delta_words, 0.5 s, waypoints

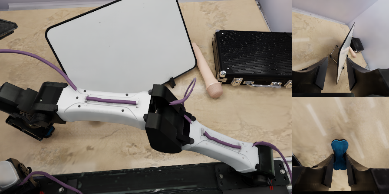R -303 657 274, -54 81 22, 37 0 93, 27. L -339 433 449, 61 13 78, 61 -70 -36, 44. Camera 706, 1 87 50, 100 -1 0

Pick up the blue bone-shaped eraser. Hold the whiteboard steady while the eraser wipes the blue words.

R right 5 down 23 away 8 tipnear 1 cw 1 tipright 1 close 6 L up 3 away 1 tipaway 0 open 1
